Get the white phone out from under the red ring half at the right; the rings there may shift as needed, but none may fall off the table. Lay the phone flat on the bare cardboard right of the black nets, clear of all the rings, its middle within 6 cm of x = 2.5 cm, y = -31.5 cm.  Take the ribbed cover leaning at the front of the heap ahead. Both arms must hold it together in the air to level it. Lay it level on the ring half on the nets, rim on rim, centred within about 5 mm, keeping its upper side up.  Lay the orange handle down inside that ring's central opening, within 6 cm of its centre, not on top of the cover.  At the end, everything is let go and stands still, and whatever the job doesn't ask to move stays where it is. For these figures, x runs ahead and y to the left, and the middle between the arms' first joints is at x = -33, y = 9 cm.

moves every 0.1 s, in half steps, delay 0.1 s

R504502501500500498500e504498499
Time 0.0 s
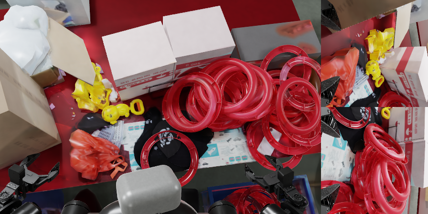C569 R603785299471558576593499536092e567766190 L381783302530557576592504461093e414767192

R519508505496498490500e518494499
R536518510493494481500e538486496
R553526516491492471500e554476495
R566534520488488461500e566468497
R573538525484484454500e581458501
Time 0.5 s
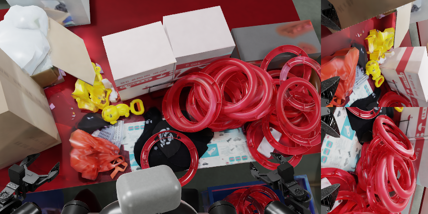C569 R614790303481567571589482541092e578761191 L381783302530557576592504461093e414767192

R578538532484478450500e590448508
R579540538483472444500e596438515
R576542542482466440500e599430525
R564544546480458440500e597424537
R555548550478452441500e593418550
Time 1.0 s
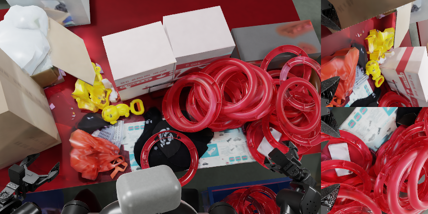C569 R635798314503580559555449566092e600746196 L381783302530557576592504461093e414767192

R542552550478446441500e587414563
R525558545477440445500e576414571
R514566534474434450500e564416581
R505572521472432454500e553420589
R501576506471434460500e539426593
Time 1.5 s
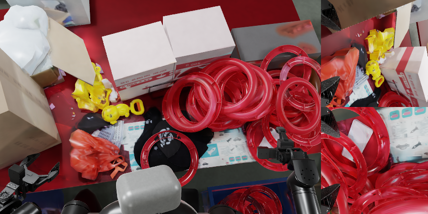C569 R641811327514586550483453586092e619725215 L381783302530557576592504461093e414767192

R497576492468436467500e528436597
R501572480467438471500e515446595
R506564473468444475500e506454590
R509554466468452479500e499462583
R511544466471458482500e495472572
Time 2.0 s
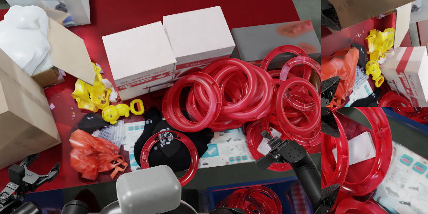C569 R640827323514594532431486571092e624712237 L381783302530557576592504461093e414767192

R512532472476468488500e493480560
R514520475482478491500e493484544
R508510489491488493500e496492523
R505504491495496497500e497498509
hold
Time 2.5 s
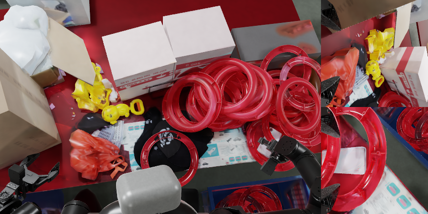C569 R642832319516596523419500558092e623708247 L381783302530557576592504461093e414767192

hold
hold
hold
R500512502
R503522504502498498500
R502528500504498497500
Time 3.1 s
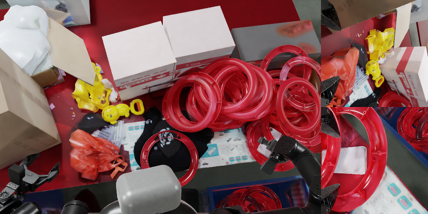C569 R642833320516596524418499558092e622708249 L381783302530557576592504461093e414767192

R503530493504498497500
R499520494
R499518496
R500520502502500498500
R502518500
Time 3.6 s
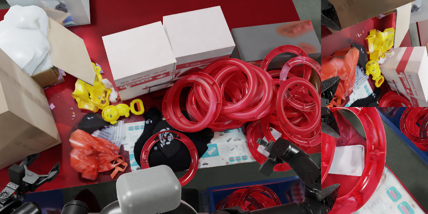C569 R644838321518595527418500557092e621708252 L381783302530557576592504461093e414767192

R497518496
R500516500
R502516502
R502512502
R501510504
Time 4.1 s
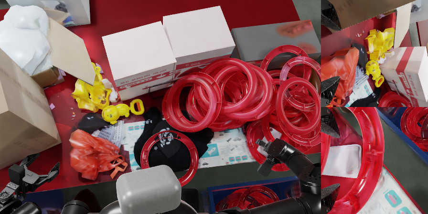C569 R644842320518595526418500557092e620709256 L381783302530557576592504461093e414767192

R501510504
R501510504
R500508502
R500508502
R501508504
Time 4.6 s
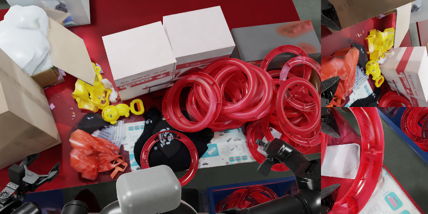C569 R644845321519595526418500557092e619711259 L381783302530557576592504461093e414767192

R500506502
R500504502
R501506504
R501506504
R500508502
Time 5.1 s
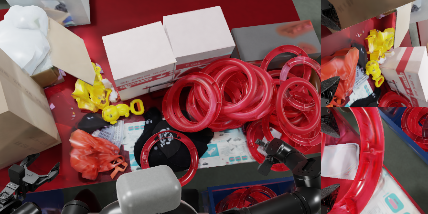C569 R644846321519595526418500557092e618711260 L381783302530557576592504461093e414767192

R500508502
R499508504
R501506504
R501504504
R498502502500500500460
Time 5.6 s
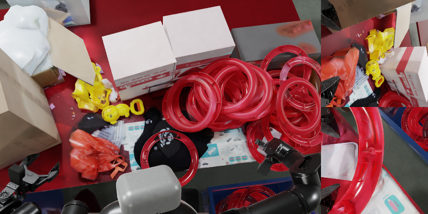C569 R645848322519595526418500557092e617712262 L381783302530557576592504461093e414767192

R498502502500500500460
R498500502502500500460
R498500500502500500460
R500500498500500502460
R500500500500500500460
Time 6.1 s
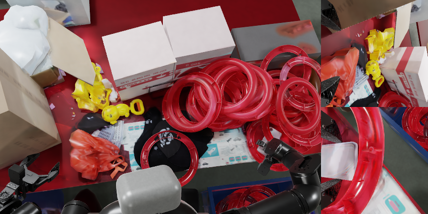C569 R645848322518595527418500557073e617713262 L381783302530557576592504461093e414767192

hold
hold
hold
hold
R500490498498506511490
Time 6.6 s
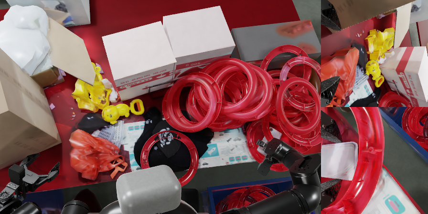C569 R645848322519595527418500557073e617712262 L381783302530557576592504461093e414767192

R501480494497512521490
R504470497498512523490
R504468499495512521490
R497470505493508519490
R491474506492502515490
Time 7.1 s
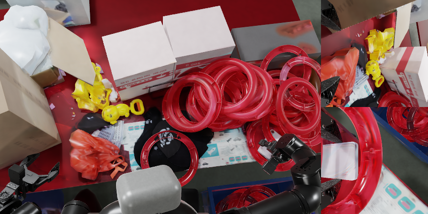C569 R642842319501598520425488565073e617711263 L381783302530557576592504461093e414767192

R486480502494500511490
R483486497495500509490
R479488495495500509490
R479486497497500507490
R479486497499500504490
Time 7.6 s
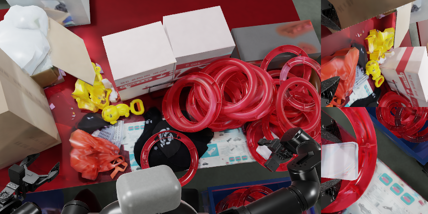C569 R638839318492599515426485565073e616711265 L381783302530557576592504461093e414767192

R479490493499500504490
R487494494
R489494494498500502490
R487494492
R485494494
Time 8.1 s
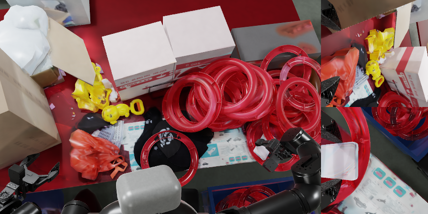C569 R633837316489599513426483565073e617709263 L381783302530557576592504461093e414767192

R487494496500500502490
R487494496
R489494496
R489494496500502502490
R491494497
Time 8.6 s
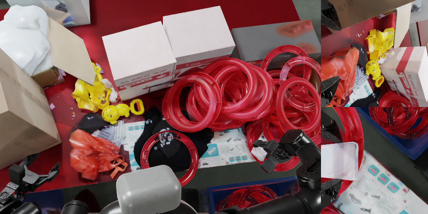C569 R629836315488598513426482565073e619708259 L381783302530557576592504461093e414767192

R493496497
R493496497
R493496497
R494496499
R494496499502500502490
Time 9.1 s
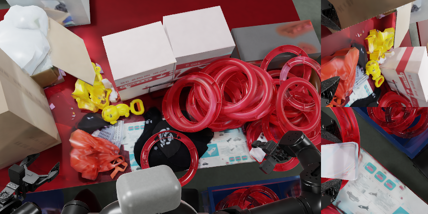C569 R627835314488598513427482566073e620707257 L381783302530557576592504461093e414767192

R498496498
R498498498
R496496501
R494496499
R494496499
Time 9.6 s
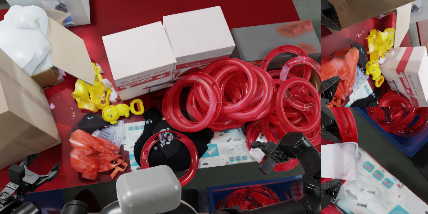C569 R626835313487598514427481565073e621707254 L381783302530557576592504461093e414767192

R494496499
R496496499502500500490
R496496499
R496496501
R498496502
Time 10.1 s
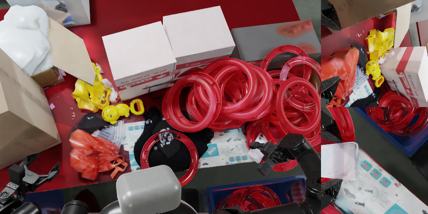C569 R624834312487598514427481565073e621707252 L381783302530557576592504461093e414767192

hold
hold
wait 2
R491496497504500499490
R481492495506500499490
R471488495508500501490
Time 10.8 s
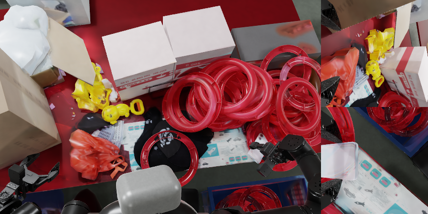C569 R624834311488598515426481565073e622708248 L381783302530557576592504461093e414767192

R470484501510500500490
R470486501510498498490
R470486503510496496490
R470488505509496494490
R470490505509494492490
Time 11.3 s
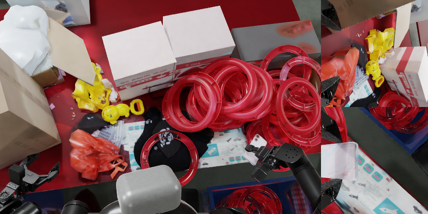C569 R617831310491597522424479562073e624713234 L381783302530557576592504461093e414767192

R468496503506490489490
R468500503506488487490
R468504501506488487490
R469508495504488485490
R469512495502486486490
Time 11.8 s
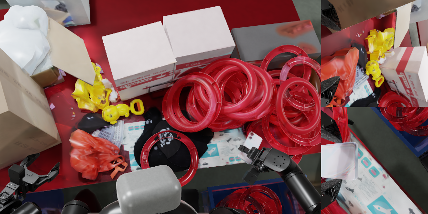C569 R610831311502596528416486553073e624715229 L381783302530557576592504461093e414767192

R469514495502484486490
R471514495504484485490
R468514493504484485490
R470514493504486487490
R470514493504486489490
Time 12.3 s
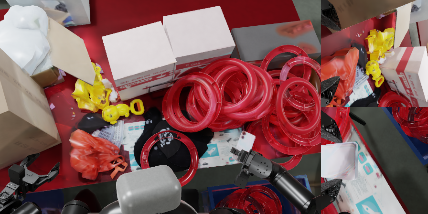C569 R604833312511594534409495541073e624714234 L381783302530557576592504461093e414767192

R472516492503486491490
R470516493501486492490
R473518494499486494490
R474520490497486496490
R476522492496488499490
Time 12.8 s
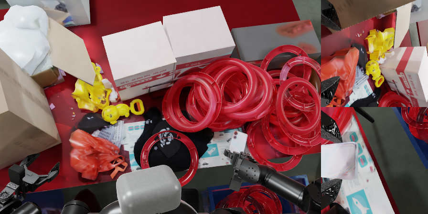C569 R597837312512592537405501531073e623711243 L381783302530557576592504461093e414767192

R477522494494490501490
R483524495494492501490
R486524498494492501490
R486526498494492503490
R490526500494494503490
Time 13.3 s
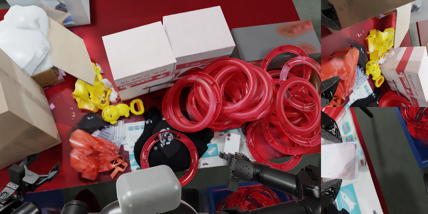C569 R592842311508594534403500523073e621709254 L381783302530557576592504461093e414767192

R496528499
R496528501
R497520496
R499508496498498500520
R499504496498500500520
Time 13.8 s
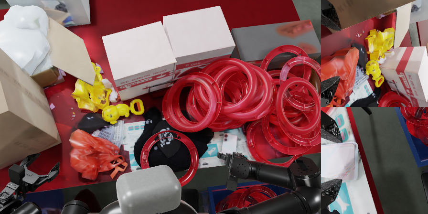C569 R591847311507594532402500522073e618711260 L381783302530557576592504461093e414767192

R499502496498500500518
R500502498500500500509
hold
hold
hold
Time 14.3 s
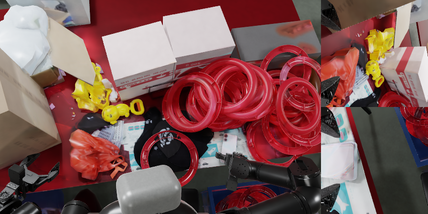C569 R591847311507595532402500522092e619710260 L381783302530557576592504461093e414767192

hold
R500488500
R500476500
R503470504
R500470502
R500470502
R501468504
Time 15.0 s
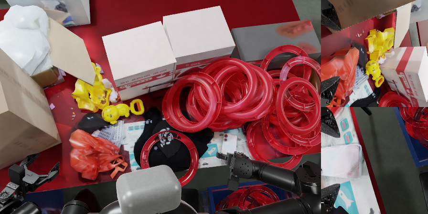C569 R591841311507595531402500522092e621709253 L381783302530557576592504461093e414767192

R501468504
R499468506
R499482504
R499492506
R500500500
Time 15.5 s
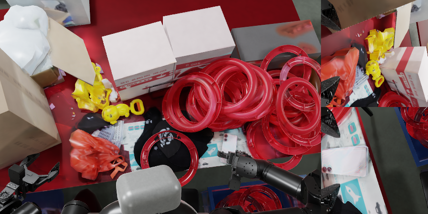C569 R591836311507595532402500522092e623709246 L381783302530557576592504461093e414767192

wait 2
R499496504502504502500e501500496
R494482523510516511500e504506477
R488462549520534521500e506516452
R483440572532548533500e507530432
R478420589539558542500e503546418
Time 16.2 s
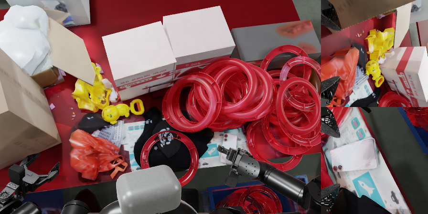C569 R588828321501590544411481541092e623714239 L381783302530557576592504461093e414767192

R478410593541566550500e493566416
R460388616549576567500e479598418
R450378619550574573500e465616437
R454386603544566572500e453620461
R445394588538556571500e443620485
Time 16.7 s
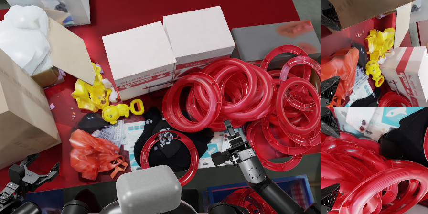C569 R583806343497569573466431564092e619731223 L381783302530557576592504461093e414767192

R437402577531546568500e436614504
R432410566524536563500e435600523
R432424554519526554500e440582530
R441440538515516540500e452558530
R461462522508508525500e471534521
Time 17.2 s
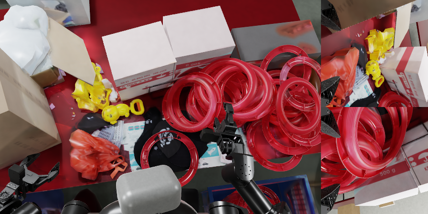C569 R568784360494547588533418547092e604756224 L381783302530557576592504461093e414767192

R484484511504504510500e487514510
R496496503
hold
hold
hold
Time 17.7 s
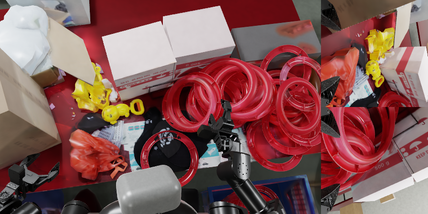C569 R566782361493546589537419545092e601760226 L381783302530557576592504461093e414767192

hold
L503502506e500502502
L512508522503500495500e500508510
L526514546508502489500e500514522
L542520570511504482500e500522536
L559526590513504478500e501526546
L578528607514506473500e503530556
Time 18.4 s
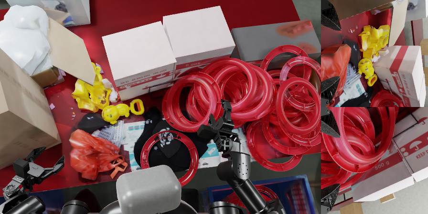C569 R566782361493546589537419545092e601760226 L388787315536548580592497460093e415771199

L598528620514506471500e505530566
L616528629513508469500e506530574
L639526632511510468500e507528580
L655526631505512469500e508524586
L672522624501514471500e509520592
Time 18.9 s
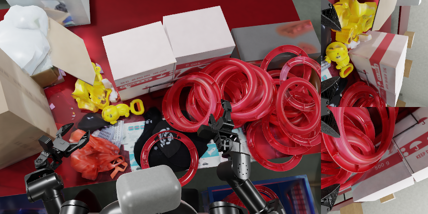C569 R566782361493546589537419545092e601760226 L413794344549530582587479456093e416777214

L683520614500514476500e509514592
L692524599495514481500e510508589
L693530580492516487500e510502589
L688532563491516493500e510498588
L673540545488514498500e509494582
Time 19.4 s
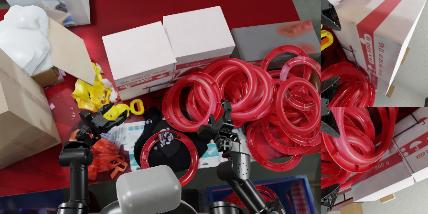C569 R566782361493546589537419545092e601760226 L458800370561523576577462449093e418779237

L657544529486514504500e510490577
L636550516487512510500e509486569
L613552508488510512500e508486562
L589554500490508514500e507486554
L565550500492506515500e503486544
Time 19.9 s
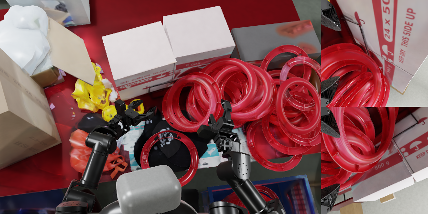C569 R566782361493546589537419545092e601760226 L494814377566536566575461447093e421777255

L546544497492504515500e504488536
L530532497496502511500e502490526
L516520497497502507500e500494514
L504510499e499498506
hold
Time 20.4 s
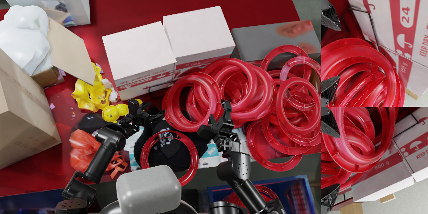C569 R566782361493546589537419545092e601760226 L501821376564544563577465447093e422775261

hold
hold
hold
R496504511500502500464 L505506505500500500464
R493508519500502502464 L508508513500500500464
R488512524499506506469 L514508514500500498469
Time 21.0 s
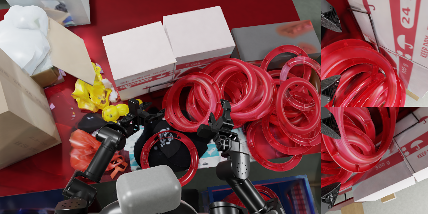C569 R565782362494546589538419544079e600761228 L501822377563544564577465447080e422774262

R492512524499512506485 L515506516499498496485
R488512524499514508500 L514510514497496496500e504490522
R488512524500518512500 L514510514495496497500e502488526
R488512526502522514500 L511512516496498499500
R486512527500524514500 L513510516495496497500
